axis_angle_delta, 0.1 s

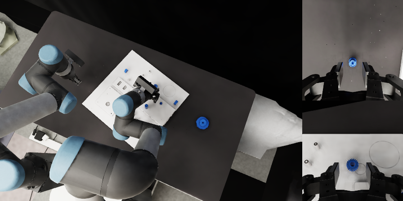R 580 -111 56, 62 -19 -76, -29 -96 0, 41. L 471 259 53, 0 0 -100, -30 -96 0, 30. Camera 269 -231 1130, 22 9 -97, 39 -92 0

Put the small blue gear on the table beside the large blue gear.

right position: 0.2 0.0 -0.4; rotation: 0.94 -0.31 -0.13 0.1; gripper: 4.1
left position: 0.0 0.0 0.0; rotation: 0.79 -0.32 0.53 0.1; gripper: 3.0
